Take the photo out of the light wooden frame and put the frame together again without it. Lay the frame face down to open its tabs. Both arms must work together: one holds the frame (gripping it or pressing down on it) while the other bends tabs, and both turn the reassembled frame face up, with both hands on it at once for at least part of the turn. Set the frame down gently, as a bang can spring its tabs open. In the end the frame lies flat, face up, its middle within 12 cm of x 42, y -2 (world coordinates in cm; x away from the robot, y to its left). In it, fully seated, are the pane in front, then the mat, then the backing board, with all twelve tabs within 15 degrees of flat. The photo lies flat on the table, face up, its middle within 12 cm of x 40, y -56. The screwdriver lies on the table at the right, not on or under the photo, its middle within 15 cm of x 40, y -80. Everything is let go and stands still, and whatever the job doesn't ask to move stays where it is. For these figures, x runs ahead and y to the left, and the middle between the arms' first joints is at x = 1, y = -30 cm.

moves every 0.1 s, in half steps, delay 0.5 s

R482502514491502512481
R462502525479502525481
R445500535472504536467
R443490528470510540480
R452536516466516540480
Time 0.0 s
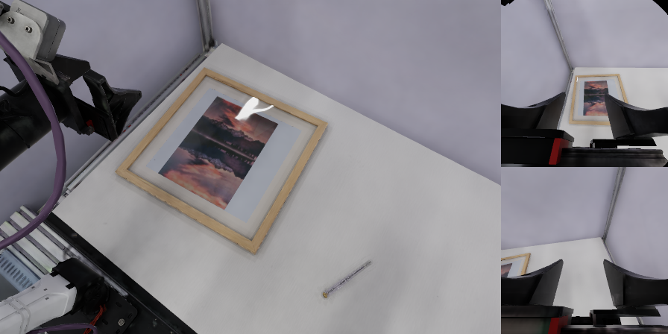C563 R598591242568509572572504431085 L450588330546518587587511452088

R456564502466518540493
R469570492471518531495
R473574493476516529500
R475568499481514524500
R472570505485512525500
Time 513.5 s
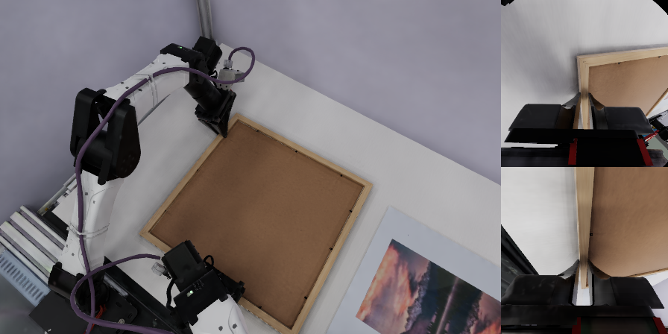C563 R490685270502598522552480583017 L481685369538593501579468447018

R512546462482498497490 L482538512506492533500
R512546462482498497490 L491530526504492522500
R512546462482498497490 L500524539506492514500
R512546462482498497490 L499508527509492505515
R512546462482498497490 L499492510513492497515
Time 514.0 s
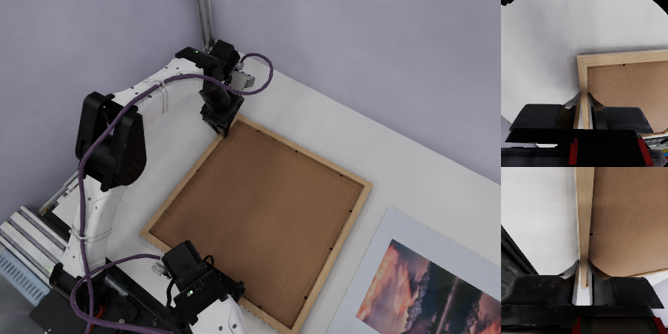C563 R490685270502598522552480583017 L481685369517598513582493443017

R512546462482498497490 L489478487509494496511
R512546462482498497490 L485460471505494497500
R512546462482498497490 L487446465
R512546462482498497490 L490430462
R512546462482498497490 L488430461498494501500
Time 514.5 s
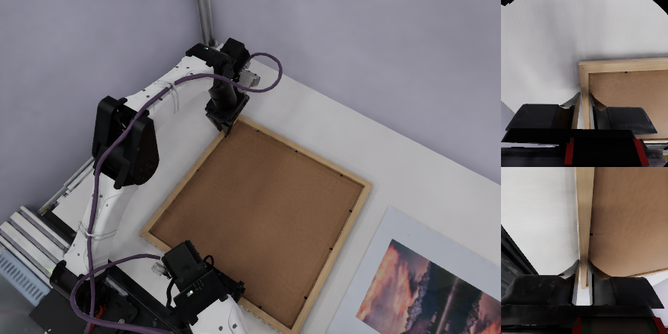C563 R490685270502598522552480583017 L481685372512598516582499443031

R512546462482498497490 L489434464498494501500
R512546462482498497490 L492442469
R512546462482498497490 L492450475
R512546462482498497490 L494452478
R512546462482498497490 L493452479
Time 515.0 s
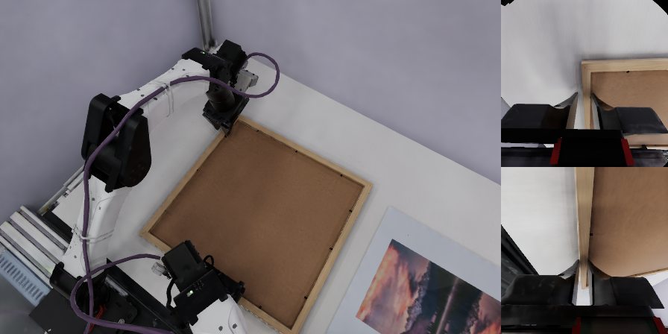C563 R490685270502598522552480583017 L480684371514597518582499443031

R512546462482498497490 L495454482
R512546462482498497490 L497464489
R512546462482498497490 L497480495
R512546462482498497490
R512546462482498497490 L496512499
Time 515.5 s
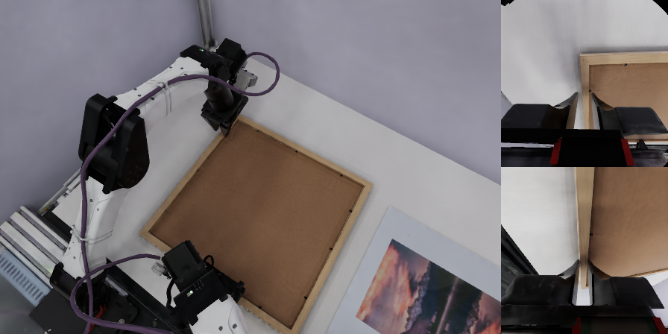C563 R490685270502598522552480583017 L480680368513598516583498444031

R512546462482498497490 L498512501
R512546462482498497490 L499510502
R512546462482498497490 L499510504
R512546462482498497490 L499510502
R512546462482498497490 L499510502
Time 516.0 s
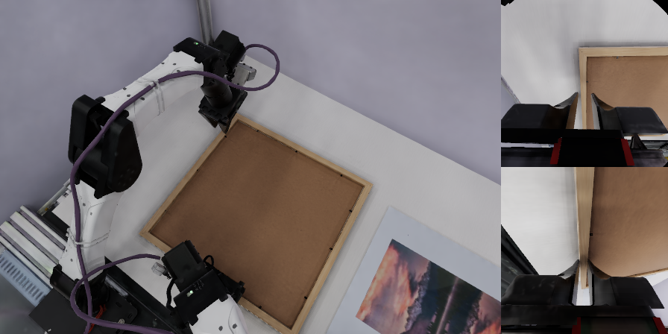C563 R490685270502598522552480583017 L480675367514597518584498446031

R512546462482498497490 L499510502
R512546462482498497490 L499510502
R512546462482498497490 L499510502
R512546462482498497490 L499510502
R512546462482498497490 L499508502
R512546462482498497490 L499508502
R512546462482498497490 L499508502
R512546462482498497490 L499506502
R512546462482498497490
R512546462482498497490
R512546462482498497490
R512546462482498497490
R512546462482498497490
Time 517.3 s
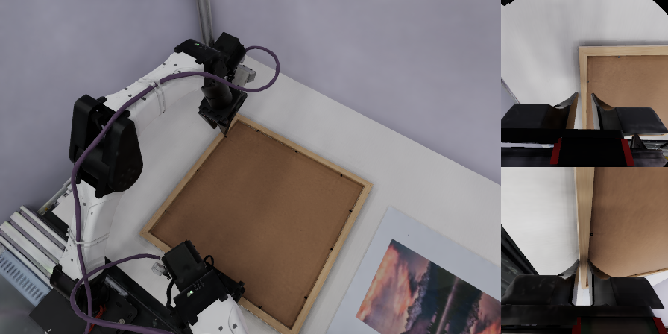C563 R490685270502598522552480583017 L480676367513598517584498446031

R512546462482498497490
R512546462482498497490 L483486479491502494500
R512546462482498497490 L464476457482502489500
R512546462482498497490 L454464442477504485500
R512546462482498497490 L445452437475502479500
R512546462482498497490 L447444438478504473500
R512546462482498497490 L453456435478504473500
R512546462482498497490 L473466449484506477500
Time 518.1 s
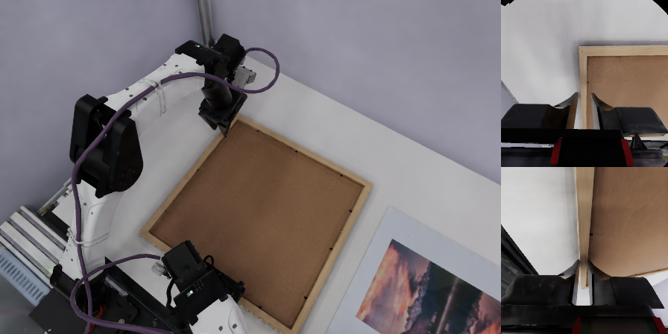C563 R490685270502598522552480583017 L478679364512598513584497445031

R512546462482498497490 L482478458485506479500
R512546462482498497490 L489482464489506480500
R512546462482498497490 L487482465490504483500
R512546462482498497490 L488478474495502482500
R512546462482498497490 L492472485498502483500
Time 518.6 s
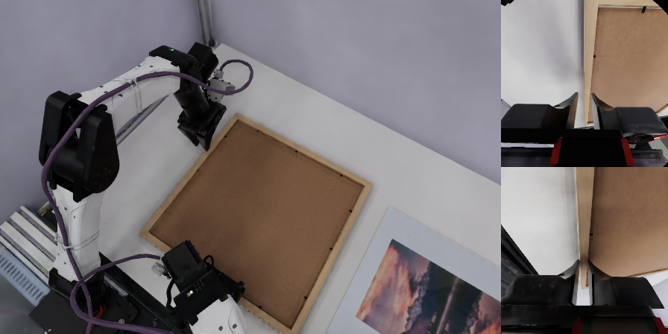C563 R490685270502598522552480583017 L467679353521598496583480448031

R512546462482498497490 L495470488500502484500
R512546462482498497490 L497470489502502484500
R512546462482498497490 L497472489502502486500
R512546462482498497490 L497472489500502485500
R512546462482498497490 L498470493502502486500
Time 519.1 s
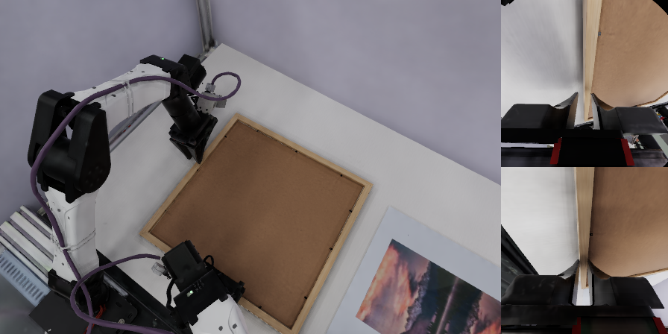C563 R490685270502598522552480583017 L463682347524596487582472450031

R512546462482498497490 L500468494502502486500
R512546462482498497490 L501466496503500488500
R512546462482498497490 L504464499503500488500
R512546462482498497490 L506462500505500489500
R512546462482498497490 L506462500505500489500
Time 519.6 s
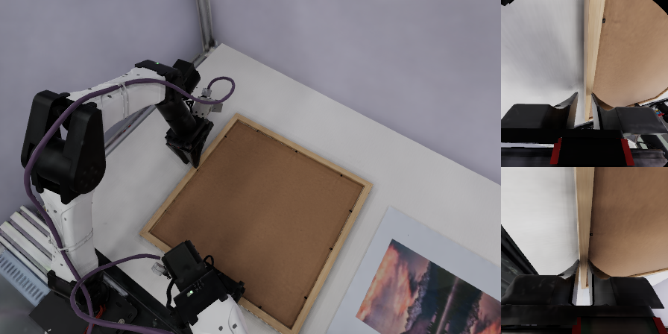C563 R490685270502598522552480583017 L461684345527595485581469450031

R512546462482498497490 L504462499505500489500
R512546462482498497490 L504466499503500490500
R512546462482498497490 L502480499
R512546462482498497490 L500496494
R512546462482498497490 L500504494
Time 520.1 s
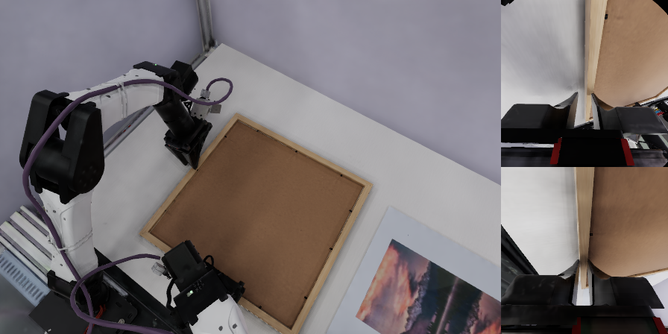C563 R490685270502598522552480583017 L461683345528595485580468449031

R512546462482498497490 L499504496
R512546462482498497490 L499504498
R512546462482498497490 L500504500
R512546462482498497490 L501506502
R512546462482498497490 L501506504
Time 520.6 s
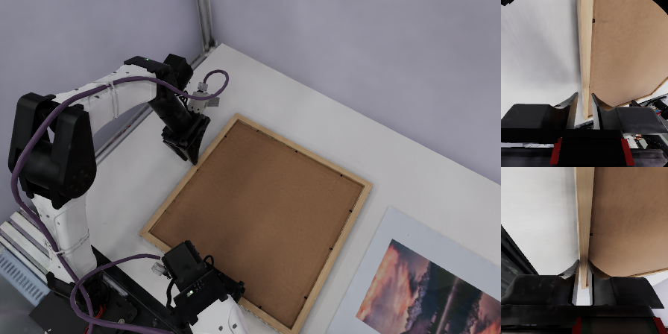C563 R490685270502598522552480583017 L462679345532594487579466449031

R512546462482498497490 L501506504
R512546462482498497490 L501504504
R512546462482498497490 L501504504
R512546462482498497490 L501504502
R512546462482498497490 L500504500
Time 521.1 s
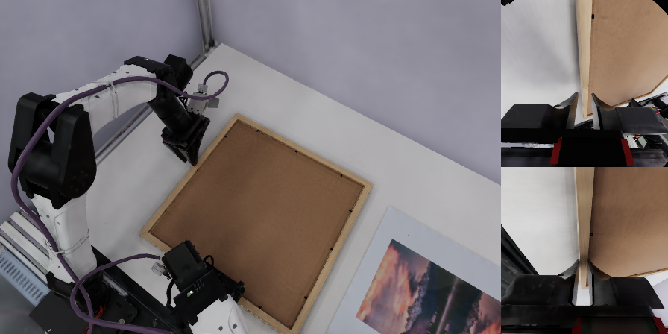C563 R490685270502598522552480583017 L462679344532594486579465449031

R512546462482498497490
R512546462482498497490
R512546462482498497490
R512546462482498497490 L502508501501500502485
R512546462482498497490 L504512499499500504485
R512546462482498497490 L504520499499502504489
R512546462482498497490 L504524501
R512546462482498497490 L501520502499500504500
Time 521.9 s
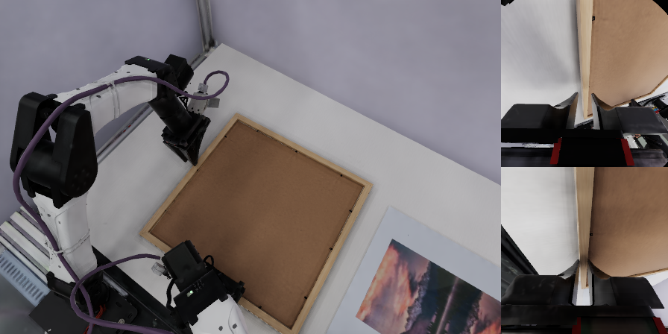C563 R490685270502598522552480583017 L462679344532594486579465449030

R512546462482498497490 L503518505
R512546462482498497490 L503520505
R512546462482498497490 L503516505
R512546462482498497490 L503516503501502502500
R512546462482498497490 L501518502
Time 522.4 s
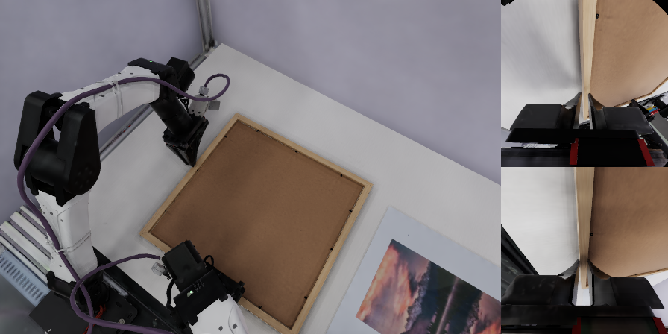C563 R490685270502598522552480583017 L462682344531594484579465450017

R512546462482498497490 L502516501
R512546462482498497490 L502512501
R512546462482498497490 L501506502
R512546462482498497490 L501506502
R512546462482498497490 L501506502
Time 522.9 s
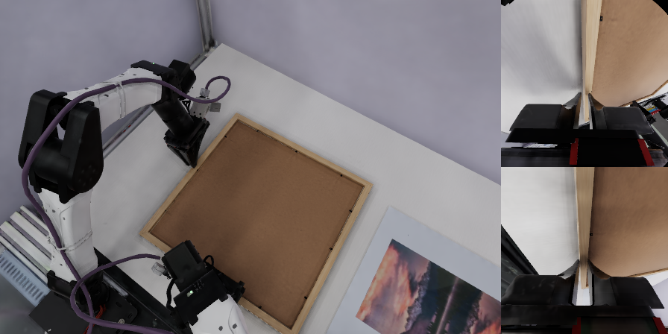C563 R490685270502598522552480583017 L462684344531594483579465450017

R512546462482498497490 L501506502
R512546462482498497490 L501506502
R512546462482498497490 L501506502
R512546462482498497490 L501506502
R512546462482498497490 L501506502
R512546462482498497490 L501516498501502504500
R512546462482498497490 L502528492500502506500
R512546462482498497490 L518524478495504503500
R512546462482498497490 L535520464491504495500
R512546462482498497490 L545518456486504492500
R512546462482498497490 L554514446481502486500
R512546462482498497490 L550512445477500485500
R512546462482498497490 L551510441472500480500
R512546462482498497490 L546510444474498482500
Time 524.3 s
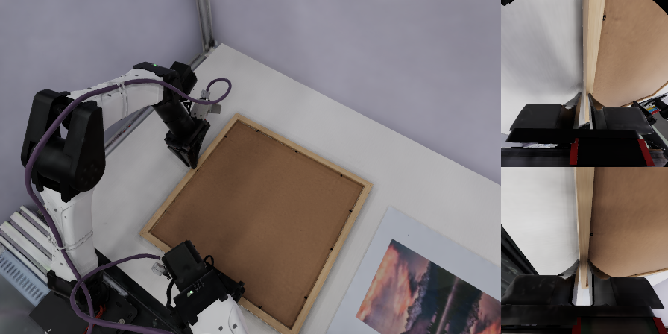C563 R490685270502598522552480583017 L462685344529594483579466450017

R512546462482498497490 L546512444474498482500
R512546462482498497490 L527518462485498494500
R512546462482498497490 L510524478495498505500
R512546462482498497490 L505526483505498520500
R512546462482498497490 L501524488514498531500
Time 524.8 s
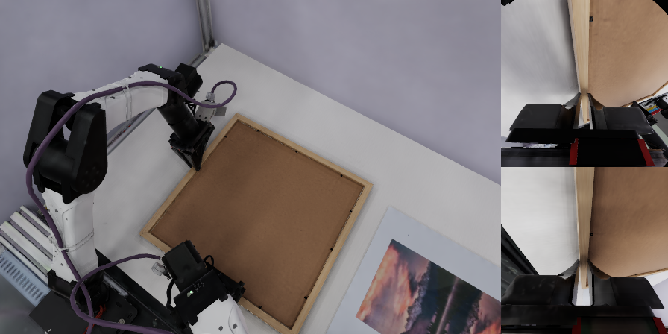C563 R490685270502598522552480583017 L464685343530594482578465448017

R512546462482498497490 L494524492520498541500
R512546462482498497490 L484524498523496544500
R512546462482498497490 L483526502522494541500
R512544462482498497490 L480530505519492538500
R512546462482498497490 L482530505513492528500
R512546462482498497490 L482530503507492519500
R512546462482498497490 L489514503506492510514
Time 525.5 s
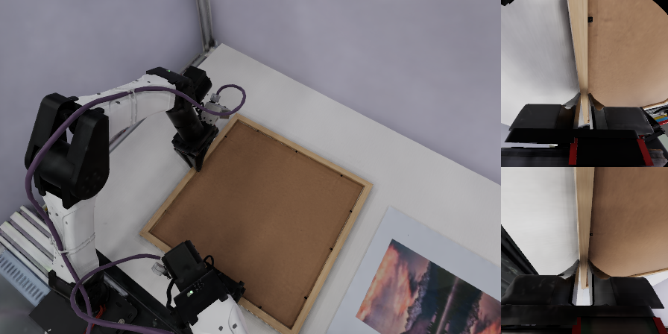C563 R490685270502598522552480583017 L465685343515598491581482444017

R512546462482498497490 L495498503505492504514
R512546462482498497490 L495484496504492501511
R512546462482498497490 L499470487502494499500
R512546462482498497490 L499456481501494498500
R512546462482498497490 L499440473501494498500
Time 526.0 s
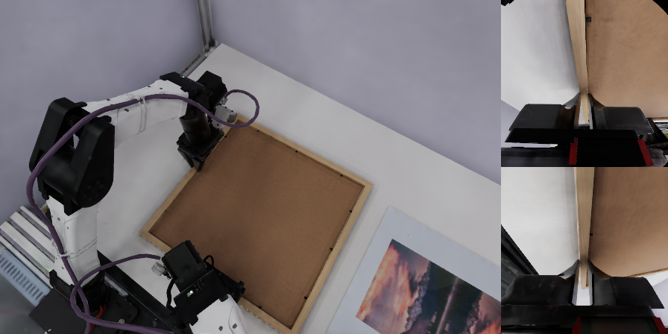C563 R490685270502598522552480583017 L464685344502600500582498443025

R512546462482498497490 L499440475501494498500
R512546462482498497490 L498446479501492498500
R512546462482498497490 L496458484501492498500
R512546462482498497490 L497466489501492498500
R512546462482498497490 L497468489501494498500
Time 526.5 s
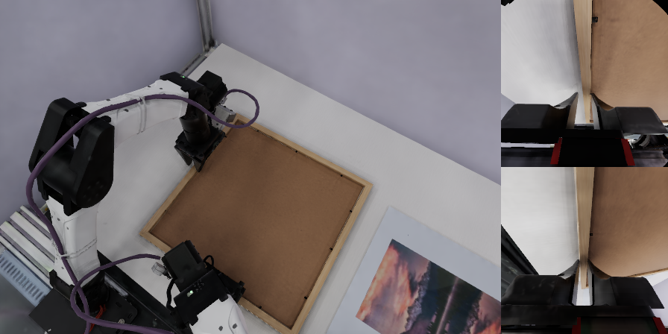C563 R490685270502598522552480583017 L464683343501600500582500443031

R512546462482498497490 L498468491501494498500
R512546462482498497490 L498470493502494499500
R512546462482498497490 L501476496
R512546462482498497490 L502486501
R512546462482498497490 L502496501
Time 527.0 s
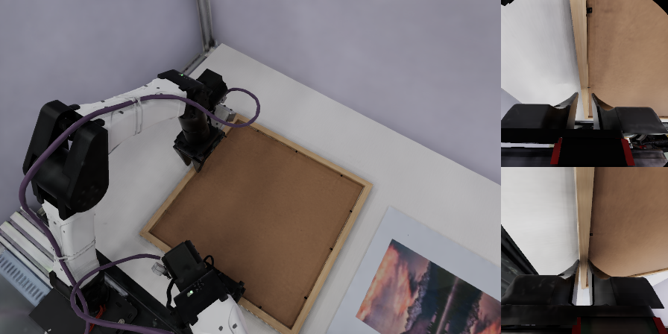C563 R490685270502598522552480583017 L463680341501600500583499444031

R512546462482498497490
R512546462482498497490 L501504502
R512546462482498497490 L501504502
R512546462482498497490 L501504502
R511546461482498497490 L501504502
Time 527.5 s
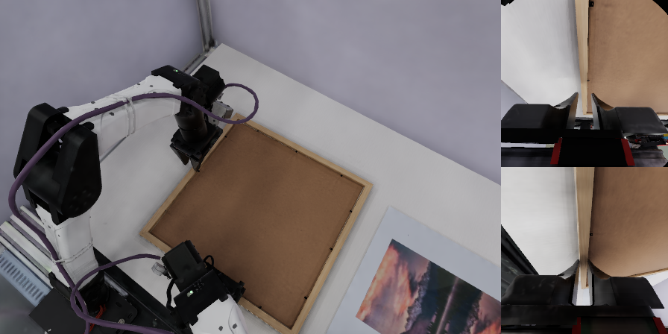C563 R490685270502598522552480583017 L463677340501600501584499446031

R512546462482498497490 L501504502
R512546462482498497490 L499504502
R512546462482498497490 L501504502
R512546462482498497490 L501504502
R512546462482498497490 L501504502
R512546462482498497490 L499504502
R512546462482498497490 L499504502
R511546461482498497490 L499504502
R512546462482498497490
R512546462482498497490
R512546462482498497490
R512546462482498497490
R512546462482498497490 L481492478494500492500
R512546462482498497490 L465482455492500483500
R512546462482498497490 L449474436487502478500
R512546462482498497490 L439472427487500472500
R512546462482498497490 L442480432491500466500
R512546462482498497490 L449498430489502466500
R511546461482498497490 L464506442489504472500
R512546462482498497490 L479512457492504475500
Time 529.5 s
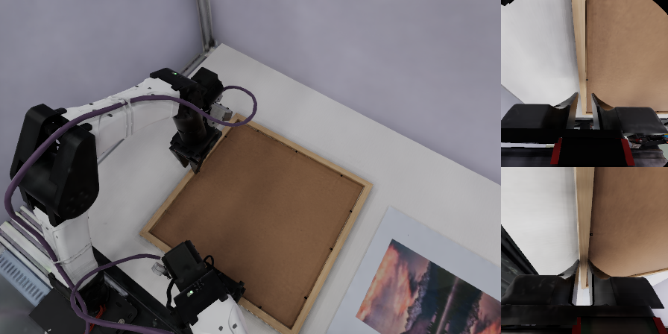C563 R490685270502598522552480583017 L460677335504600497584495446031

R512546462482498497490 L485514465496506478500
R512546462482498497490 L483516462495504480500
R512546462482498497490 L484512467497502482500
R512546462482498497490 L488508474498502483500
R512546462482498497490 L492506477498502485500
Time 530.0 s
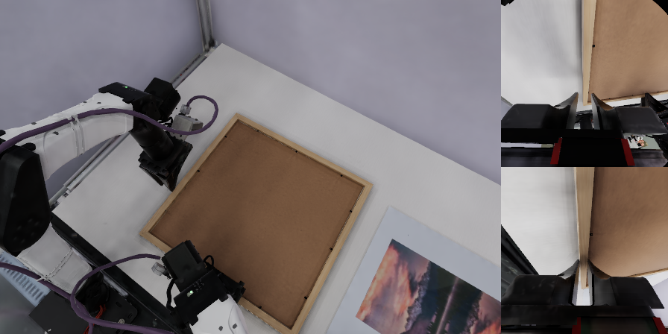C563 R490685270502598522552480583017 L450675325519598492583480449031

R512546462482498497490 L491506479498502485500
R512546462482498497490 L492504477497502487500
R512546462482498497490 L490504476497502487500
R512546462482498497490 L492504477497502487500
R512546462482498497490 L495502480497500489500
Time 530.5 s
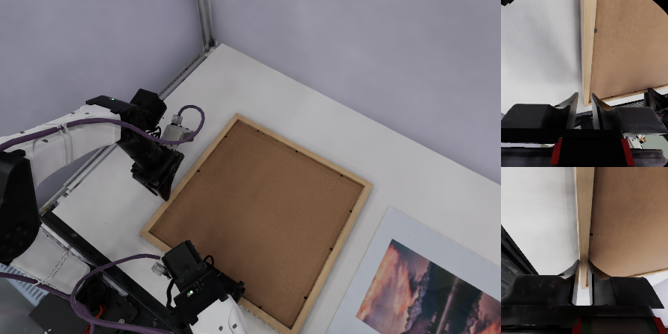C563 R490685270502598522552480583017 L446679320526596490581473449031

R512546462482498497490 L498500483498500491500
R512546462482498497490 L500496485498500491500
R512546462482498497490 L500496485498500491500
R512546462482498497490 L500496485498500493500
R512546462482498497490 L500496485498500493500
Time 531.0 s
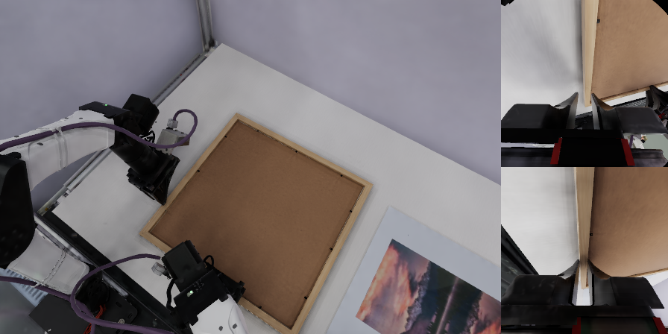C563 R490685270502598522552480583017 L445681319529595489580470449031

R512546462482498497490 L500496485498500493500
R512546462482498497490 L501498490
R512546462482498497490 L500500494
R512546462482498497490
R512546462482498497490
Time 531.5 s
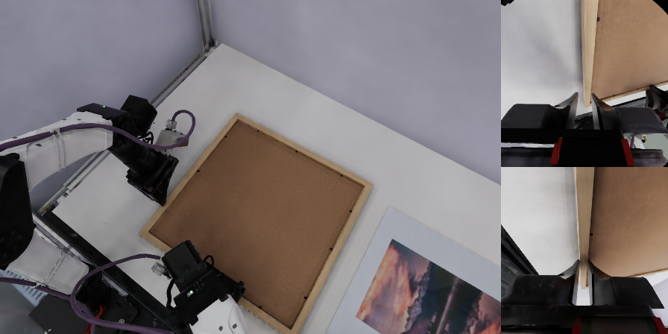C563 R490685270502598522552480583017 L445680318530595489580469449031

R512546462482498497490
R512546462482498497490 L501504496497500503485
R512546462482498497490 L502508494495502503485
R512546462482498497490 L502514494493502504489
R512546462482498497490 L502520494493502504500
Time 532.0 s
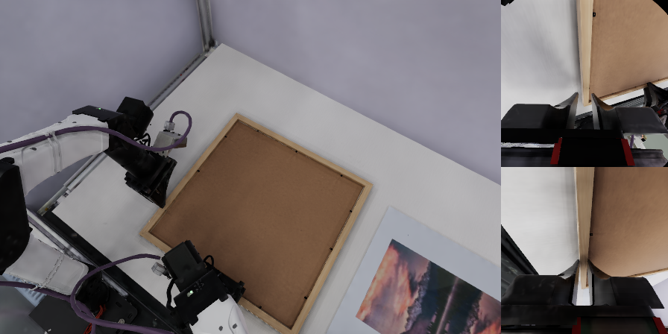C563 R490685270502598522552480583017 L445680317533594489579466449031

R512546462482498497490 L502522494492502506500
R511546461482498497490 L501526496492502506500
R512546462482498497490 L501528498492504506500
R512546462482498497490 L500524500493502504500
R512546462482498497490 L500524500495502505500
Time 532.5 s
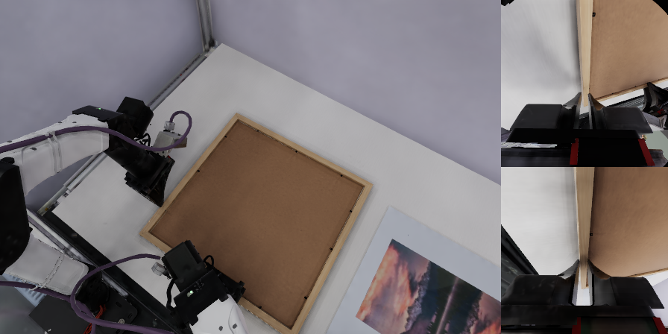C563 R490685270502598522552480583017 L445680317533594488579466449017

R512546462482498497490 L501522502497504503500
R512546462482498497490 L503518503497504503500
R512546462482498497490 L502518501497504503500
R512546462482498497490 L502514499
R511546461482498497490 L502510501
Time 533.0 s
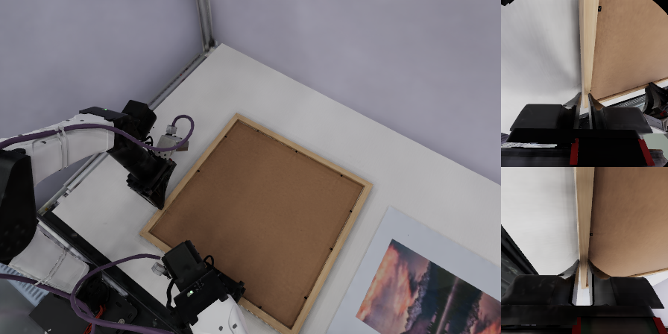C563 R490685270502598522552480583017 L445683316531594484579465450017

R512546462482498497490 L502510499
R512546462482498497490 L501510498
R512546462482498497490 L500510500
R512546462482498497490 L500508500
R512546462482498497490 L500508500
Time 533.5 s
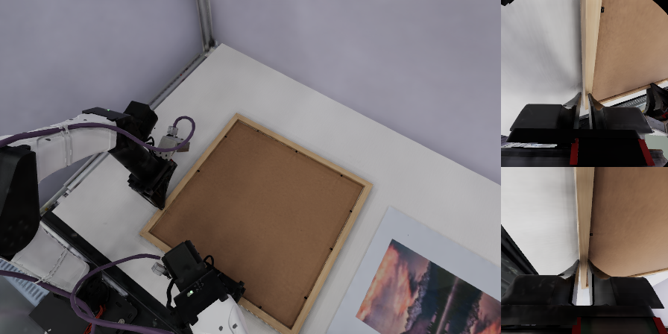C563 R490685270502598522552480583017 L445684317531594484579465450017

R512546462482498497490 L501512496498502506500
R512546462482498497490 L500516494498502506500
R512546462482498497490 L514514479493502502500
R512546462482498497490 L528510466486502496500
R512546462482498497490 L534506458483500493500
R512546462482498497490 L543504450478500488500
R512546462482498497490 L537502450477496485500
R512546462482498497490 L537498448472494482500
R512546462482498497490 L535500447472494482500
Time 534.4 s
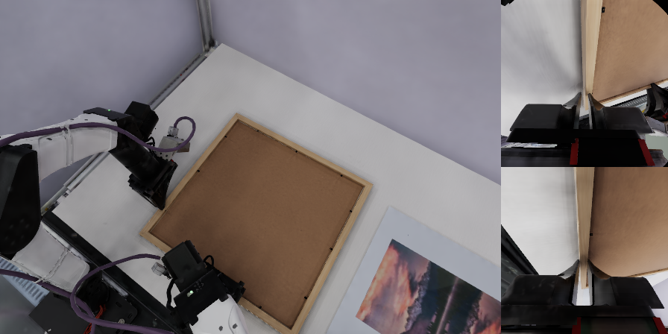C563 R490685270502598522552480583017 L446685316531594483578465449016

R512546462482498497490 L535500449472494482500
R512546462482498497490 L524508465485496494500
R512546462482498497490 L511514482496496505500
R512546462482498497490 L506516485505496518500
R512546462482498497490 L501516488514496531500
R512546462482498497490 L496514493520496539500
R512546462482498497490 L488514499524494542500
R512546462482498497490 L487516503522492539500
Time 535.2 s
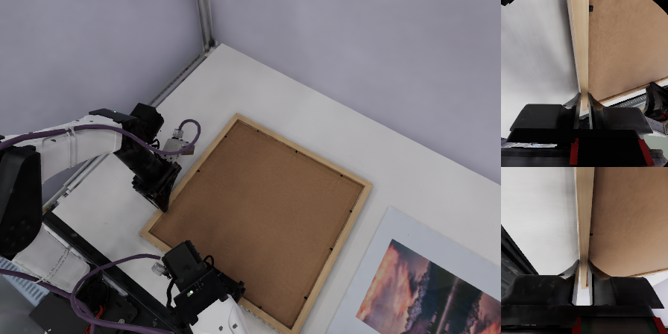C563 R490685270502598522552480583017 L447685315530593482578465448017

R512546462482498497490 L486518505522492535500
R512546462482498497490 L486518505516490525500
R512546462482498497490 L486520505512490518500
R512546462482498497490 L490510506508490508515
R512546462482498497490 L499498504507492504515
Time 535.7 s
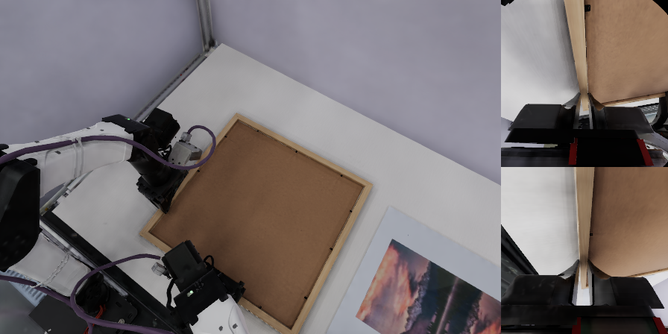C563 R490685270502598522552480583017 L447685315511599493581487443017

R512546462482498497490 L497484497506492502511
R512546462482498497490 L501470488502492499500
R511546461482498497490 L503454480503492497500
R512546462482498497490 L502440476502494499500
R512546462482498497490 L501446482503494497500
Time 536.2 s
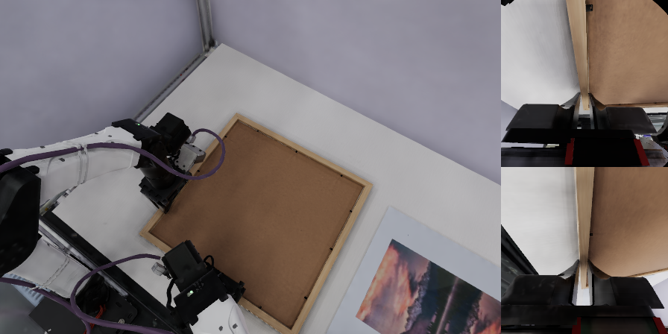C563 R490685270502598522552480583017 L446685316501600499582499442030

R512546462482498497490 L503460490502494499500
R512546462482498497490 L502472499502492499500
R512546462482498497490 L503478503504492499500
R511546461482498497490 L507478506505494497500
R512546462482498497490 L506478508507494498500
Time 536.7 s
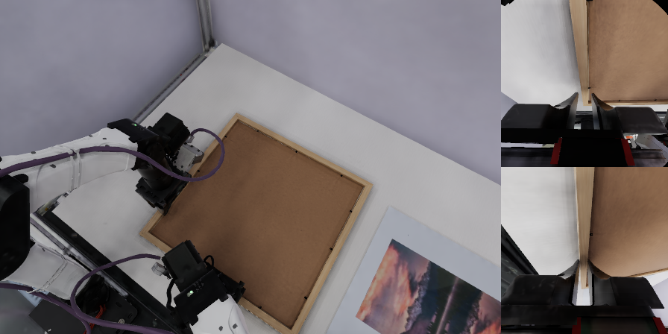C563 R490685270502598522552480583017 L446680313501600499582498442031

R512546462482498497490 L506480508507494498500
R512546462482498497490 L505484505505496497500
R512546462482498497490 L499492502
R512546462482498497490
R512546462482498497490
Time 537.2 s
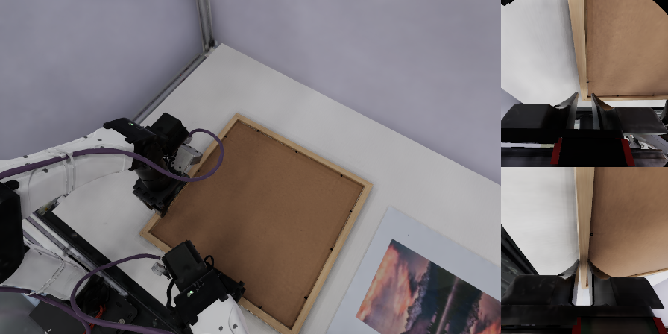C563 R490685270502598522552480583017 L446678312501600498583498444031

R512546462482498497490
R512546462482498497490
R512546462482498497490
R507534473486500498506
R505524483492500500500
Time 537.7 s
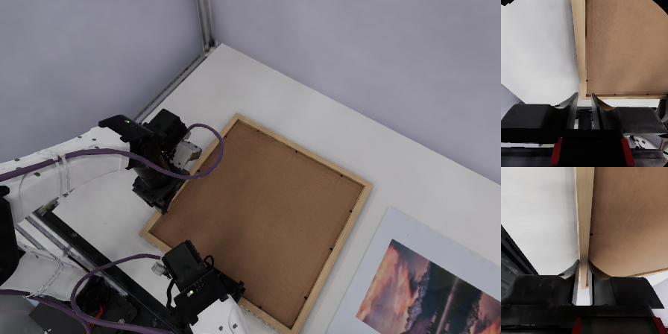C563 R490685270502598522552480583017 L446677313502600500584498445031

R502514492496500501514
R498504501501500502507
R499498502501500502521
R502492507504500499513
R503476503502500499511
R507458498
R508440492
R508422488
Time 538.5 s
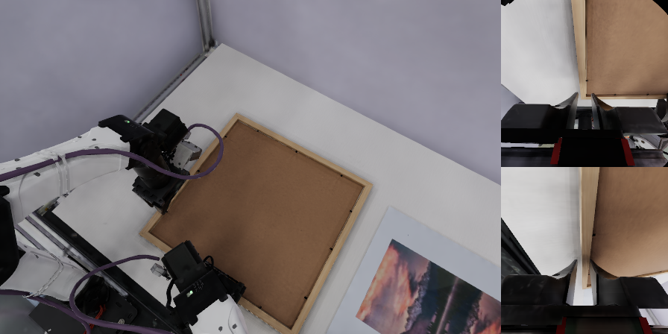C563 R489685269501598520552482584028 L446677313502600500584498445031

R531424486508514508500
R550428483513526522500
R567432481516538531508
R576440488519544538508
R568450500522546541510 L505498495500516500500
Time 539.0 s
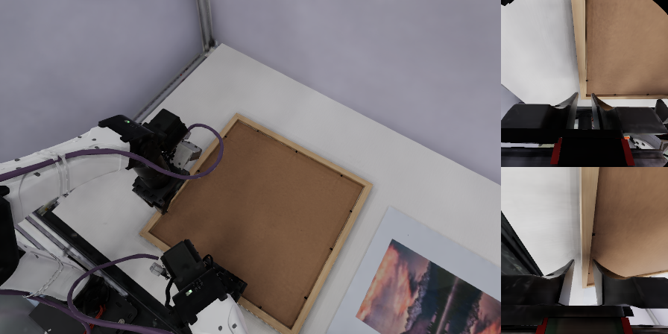C563 R489683268501598519552483584040 L446677313502600500584498445031

R561460498522544541500 L511494489502534499500
R554460498521542543507 L515492483503548497500
R554458500521542543500 L518488480503556497500
R553458504523542544506 L518488480501558496505
R552460506523542544500 L518488480501560496505
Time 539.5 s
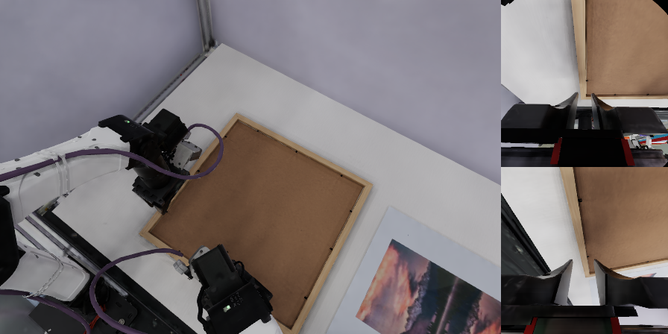C563 R503676263489596524572491569049 L446677312502600500583498444031

R547466511523542544505 L517490476499560496505
R545468517521542543500 L516488471497562495500
R541472524522540541500 L517490469497562495500
R540474528524540542500 L517490467497562497500
R539476531524540542500 L519494460497562497500
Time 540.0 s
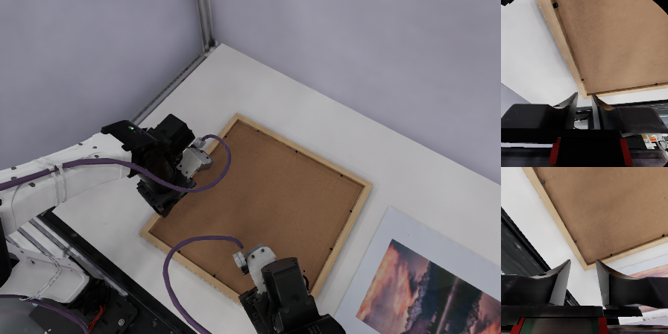C563 R517673261476590536589506546058 L449675311504600503561499421035

R539474533524540542500 L523496452497562497500
R539470540526540542500 L529502440495560496500
R539470540526540540500 L535504431495560496500
R539468538528540541506 L539508426495560496500
R541466538529540539506 L541508424497558497500
